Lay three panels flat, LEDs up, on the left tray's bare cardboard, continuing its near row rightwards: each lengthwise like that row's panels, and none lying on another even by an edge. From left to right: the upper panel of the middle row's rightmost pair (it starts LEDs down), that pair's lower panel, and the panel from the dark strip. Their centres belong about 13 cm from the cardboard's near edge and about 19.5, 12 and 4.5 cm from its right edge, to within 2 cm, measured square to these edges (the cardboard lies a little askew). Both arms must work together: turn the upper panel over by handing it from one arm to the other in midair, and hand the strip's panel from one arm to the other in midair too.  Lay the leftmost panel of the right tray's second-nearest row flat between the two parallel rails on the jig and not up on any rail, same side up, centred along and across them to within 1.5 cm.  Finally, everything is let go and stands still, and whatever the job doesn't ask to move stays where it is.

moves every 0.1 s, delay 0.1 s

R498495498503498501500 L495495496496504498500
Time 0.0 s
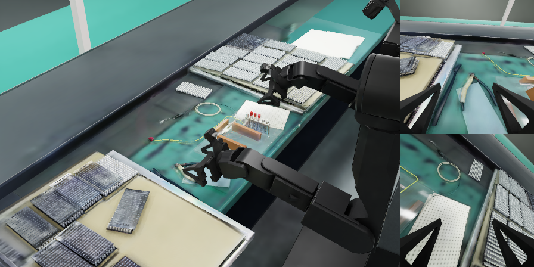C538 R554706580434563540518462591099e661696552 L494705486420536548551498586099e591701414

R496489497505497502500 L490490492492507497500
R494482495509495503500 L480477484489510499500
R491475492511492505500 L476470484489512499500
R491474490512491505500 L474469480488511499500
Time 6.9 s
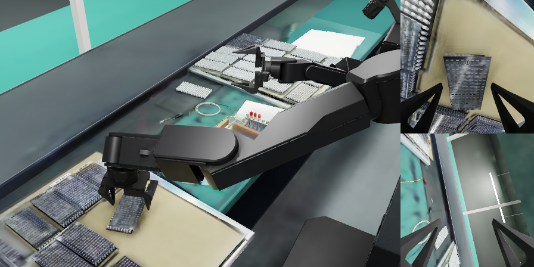C538 R525667555401500510503403526099e644685574 L454710447500600499598500482087e509633412

R494501491513499498500 L499498501500500500476
R494501490514499498500 L499498502501500500490
R494502490515499498500 L499498500500500500490
R494503489515499498500 L499498500500500500490
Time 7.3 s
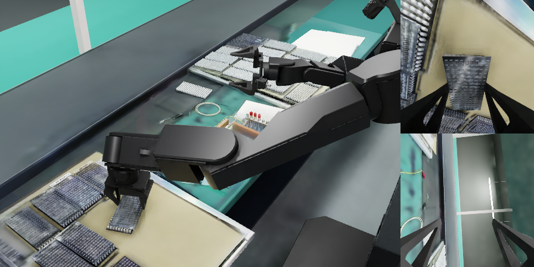C538 R523667551401500510501400506099e641683576 L455710447500600499598499482067e509633412

R494502490515500498500 L499484500
R494502489515500498500 L499469500
R495502489513499498500 L497460506502497502490e500482486
R495502491511499498500 L495456508502493503490e500479484
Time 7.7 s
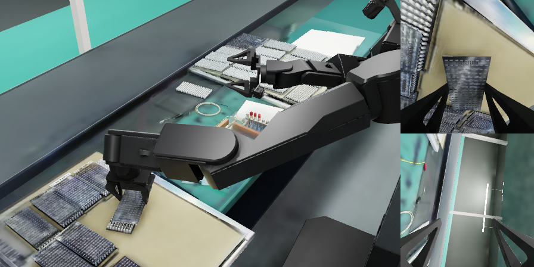C538 R521668548401500510499401484099e636681578 L456705449503600500599497483067e509632411

R496501493510500499500 L498463504497495503490
R495501492511500499500 L504474517500491501490
R495502490514500498500 L507480527500486501490
R494502488515499498500 L508484531500485501490
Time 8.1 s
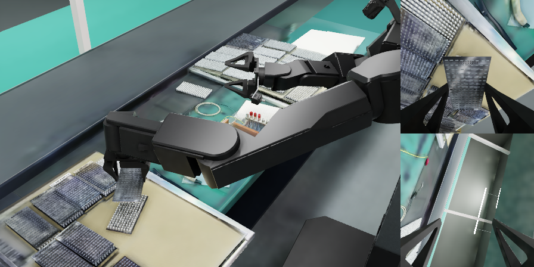C538 R519668545401500511496406467099e632678580 L455692454501600499600499500067e509627408

R493500487514499498500 L510487534501486501490e497488505
R493501487514500498500 L510490535501486501490e495486509
R493500486514499499500 L509488532498487502490
R493501485514499498500 L510486536500485500490
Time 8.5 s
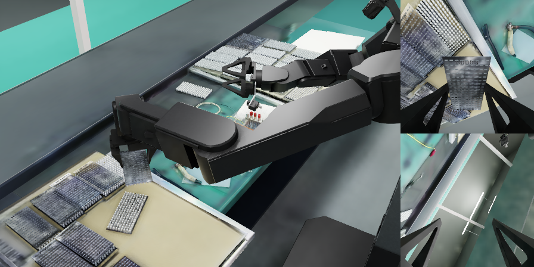C538 R517669543401501511493416446099e626674582 L457688465500600498596500527067e508624410

R492501484515499498500 L512488541501486500490
R491499481514498499500 L511487542502486501490e494488521
R491499481514498499500 L510484540502485501490e494484522
R492500482514498499500 L507484534499486502490
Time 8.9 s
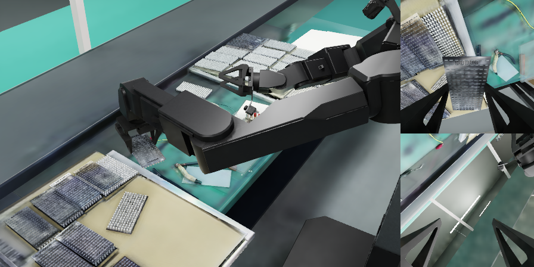C538 R515670540401501512491431428099e619670584 L460685479501600499585499552067e506623417

R492500482514498498500 L510488537501486501490
R492500481514498498500 L511490538501485500490
R492499480514498499500 L510487539501485500490e497485532
R492500480514498498500 L508485539501485501490e497480534
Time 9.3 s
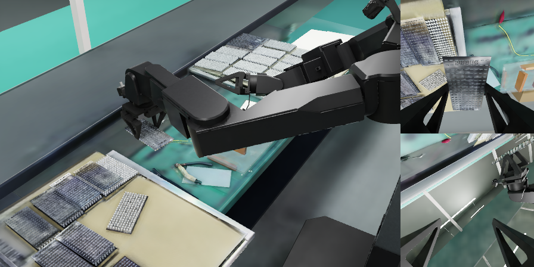C538 R512670536401500512489449414099e611665584 L464682492502600499569500572067e505621427

R492501481514498498500 L504484534499485503490
R491499481514498499500 L506488534500484501490
R492501481514499498500 L507491533500483500490
R491501480515498498500 L506488535501483501490e504483540
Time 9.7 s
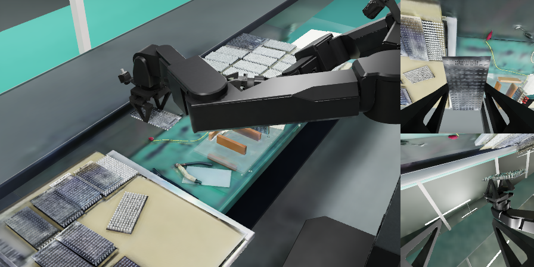C538 R510670532401501513488469406099e602660583 L466678505500600499550501587067e504616440

R489500480514497499500 L505486534501483501490e506479540
R492499486509498500500 L497488518498490503490
R490501488507499499500 L498492516500491501490
R489502488508499498500 L501496514500489500490
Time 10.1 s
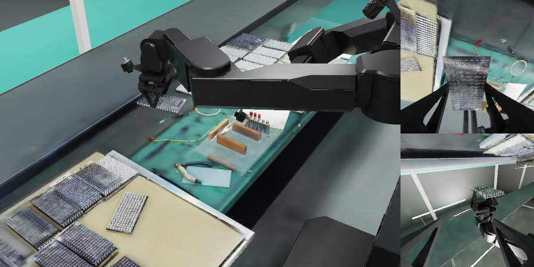C538 R507671529401500512488487402099e594654581 L469674517500600499532501595067e506611454

R487499487508499499500 L500494515500489500490e507486524
R489496488505499501500 L503493517501494500490e507483522
R490500490503499500500 L496489510499495504490
R490502492 L497492506500494501490
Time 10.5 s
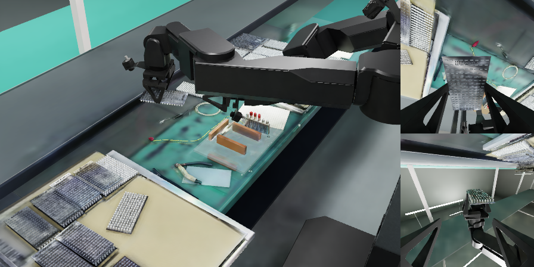C538 R503671527401500512488496401099e589650579 L471673523500600499521501598067e509608462

R490499493 L498497505500495500490
R490498493500499500500 L500497508500496500490
R491499492 L501496508500496500490e506489513
R490498491501499500500 L501496507500496500490e506487513
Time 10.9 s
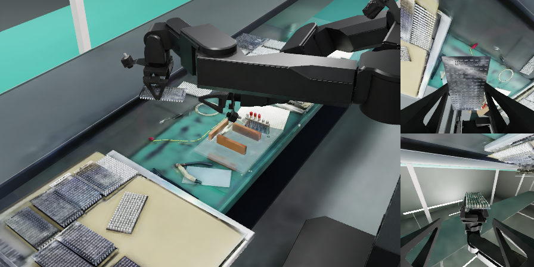C538 R500671528401500512488498401099e587649578 L471672525501600500514500599067e510607466

R491499491 L495493504499497504490
R494500491 L496494503
R498500492 L499497501
R499500492 L500497501
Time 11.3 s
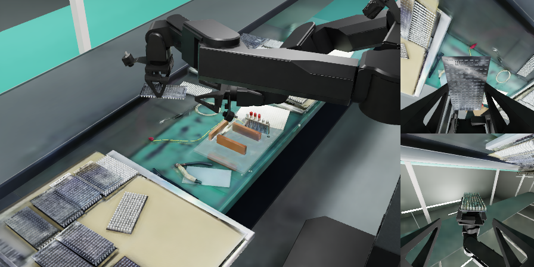C538 R497671528401500512488500401099e585648577 L470672527499600499510501599067e511605469

R499500492 L500498501
R499500492 L500498501
R499500492 L500498501
R499500493 L500498501
R500500495 L500498501
L500498501
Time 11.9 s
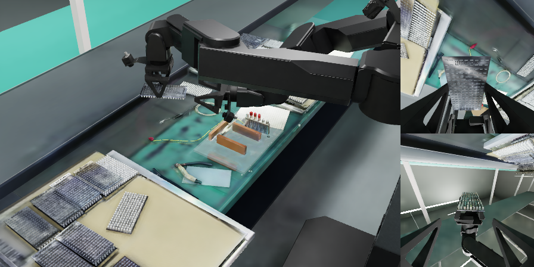C538 R497670526401500511489499401099e585648576 L470672527499600499510501599067e511605469

hold
hold
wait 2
R490501498
R479502498500499500500
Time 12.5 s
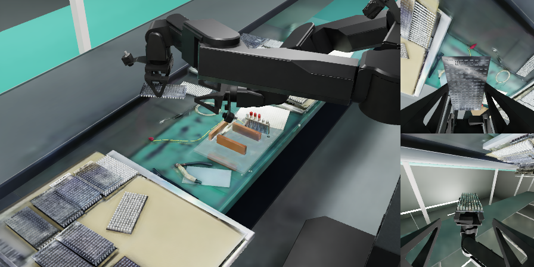C538 R497671525401500511489499401099e584648575 L470671527499600499510501599067e511604469

R471500501
R470498506501501501500
R473497509 Le502493504
R477497509 Le503491504
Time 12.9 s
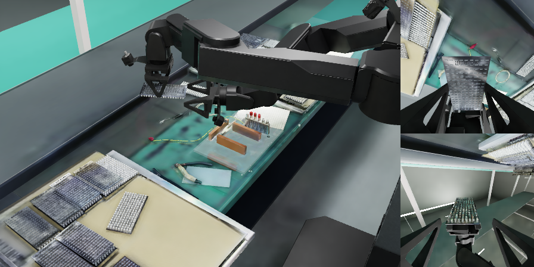C538 R488673523400501507493499400099e580647572 L471671527501600500510500600067e511604469

R486496508500502501482 L495498496497501503490
R493495506500501501482
R497496505500501501491 L500503499
R498496505 L501503500
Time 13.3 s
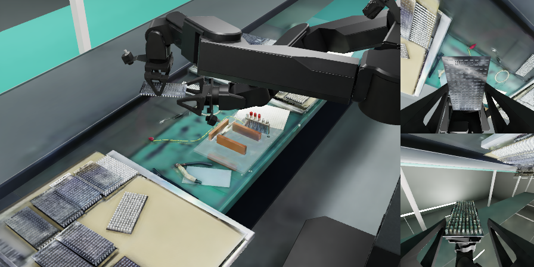C538 R484673524400501508492500400080e579646570 L470670527499600499510501599067e512602469

R498496505 L501502500
R498496505
R498496505500501501475
R498497504500501500475
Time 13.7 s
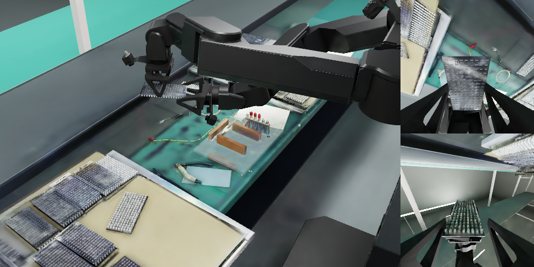C538 R483672524400501509491499400075e579646570 L470671527499600499510501599067e512602470

R499499501500500500485
R500498499500500500489
R500499499500500500489
R500499499500499500489
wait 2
L501500500500500499534
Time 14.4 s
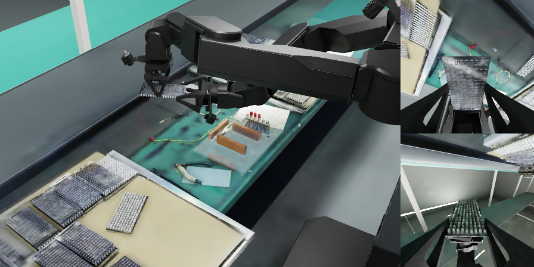C538 R483672525400501509491500400067e579646570 L470671527499600499510501600067e512602470

L500500500500500499534
L499498500500500500525
L499496500500499501506
L499488500
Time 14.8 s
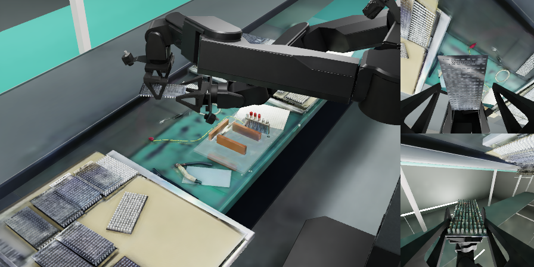C538 R483672525400500508492500400067e578646570 L470671527500600499510501599099e512601470

L499482500
L499484500
R500501500486500501490 L499488499
R500500500475500502490 L501493498
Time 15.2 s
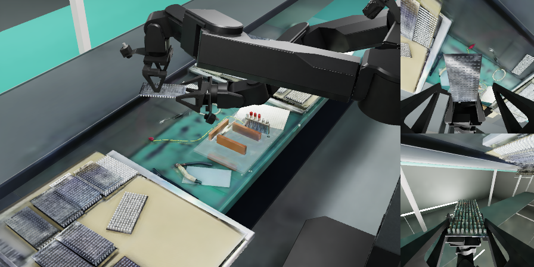C538 R483671524400501508492496400067e579647570 L470665528499600500509500600099e513598470

R502502503474502502490 L500492498
R504508503478502500490 L500491498
R502504505484502501490 L499494498
R501502505475501502490 L500495497
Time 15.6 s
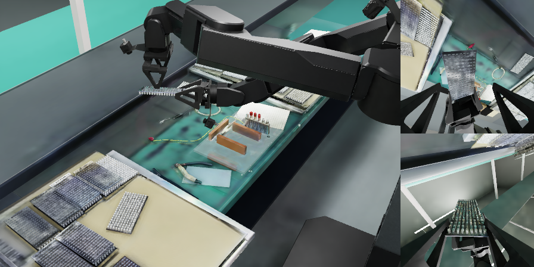C538 R482671523400501508493465406067e584655570 L470662528499600500509500600099e513596470

R502503504464501502490 L499495497
R503507507465503502490 L499493497e503491501
R503507503459502502490 L499496497e502492501
R501504504450501503490 L496498497
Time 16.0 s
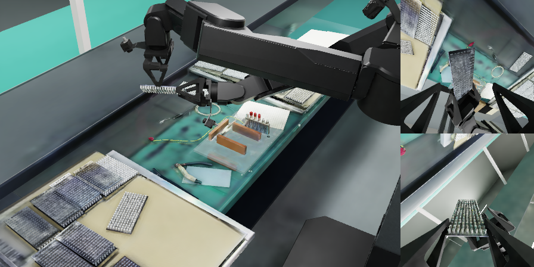C538 R483670524400501507495426432067e591666567 L471660528501600500509499600099e513594470

R500503503446502504490 L499501498
R500507500446502503490 L499502498
R500507500446502503490 L499502498
R500507501446502503490 L499502498
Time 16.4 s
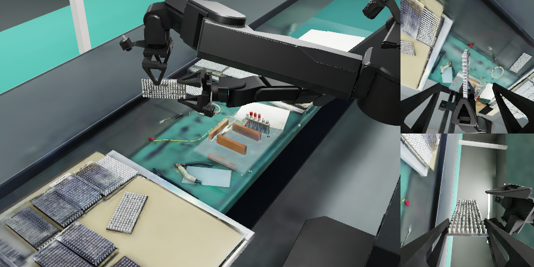C538 R483670525400499507501400502067e599680558 L470659527500600500509500600099e514593470

R500507501446501503490
R500507501447501503490e509520462
R500507501447502502490e507515464
R500506500448501502490
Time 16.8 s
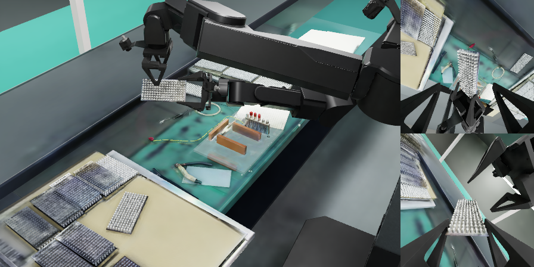C538 R483670525400499507505432573067e603689543 L470659527499600500509500600099e514593470

R501505499469501502490e504507480 Le500500500
R501506498491501500490e501500500 Le500500500
R501507497e499496514 Le500500500
R500505503480500501490
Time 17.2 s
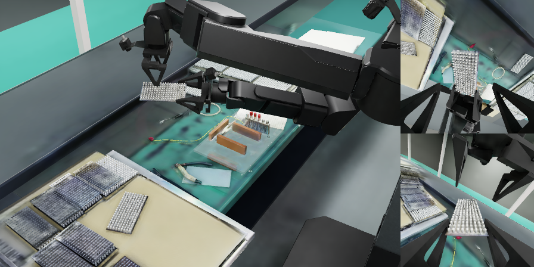C538 R483670524400499508507464593067e604691536 L470659527499600499509501600099e514593470

R500504501479500501490e501501497 Le500500500
R501505502492502500490e500499503 Le500500500
R501507493478499500490
R500506496479499500490
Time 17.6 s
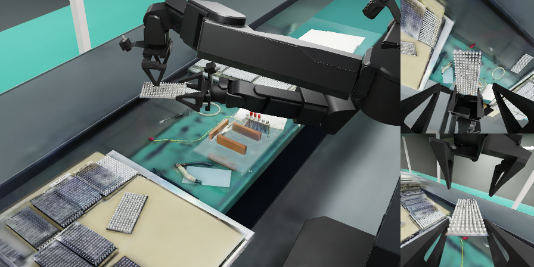C538 R483670525400499508508488599067e604691536 L470659527499600499509501600099e514593470

R501503503492502500490e502502494
R501504496e501501500
R501504495
R501503496
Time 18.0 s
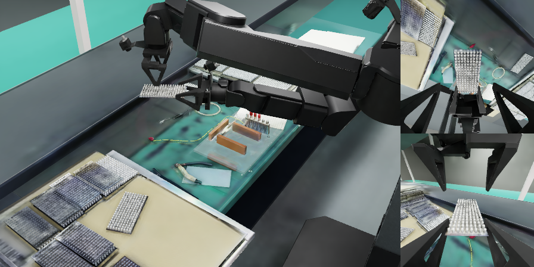C538 R483671526400500509509501600067e604691535 L470659527499600499509501600099e514593470

R501504496
R501504497
R501502498
R501502499
R501502499
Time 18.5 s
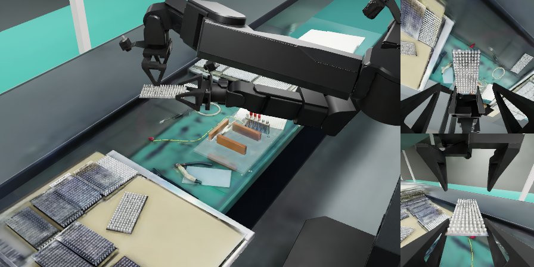C538 R483671525400500508508501600067e604691535 L470659527499600499509501600099e514593470

R501502499
hold
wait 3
L500510500499500499500
L500521499
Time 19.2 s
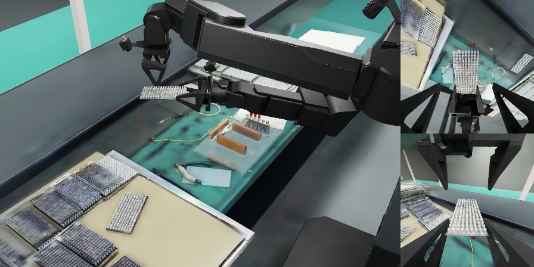C538 R483671525400500508508501600067e604692535 L470659527499600499510501600099e514594470

L501530499498499498500
Re497495516 L502533498498499497500
Re496494519 L500524500
R499497501504499501490 L499517500
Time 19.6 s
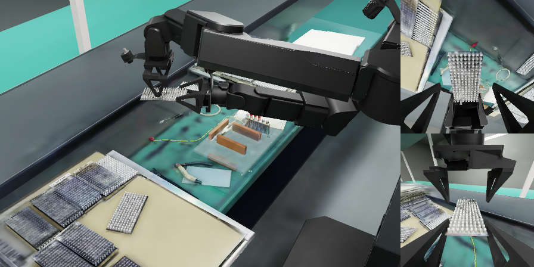C538 R483673523400502508508503600067e604691535 L470669526501600497510503599099e513599471

R498494508 L499513500
R498497504 L500513501
R499499503e496495513 L501509502500499499483
Re496495512 L501504502500499499483
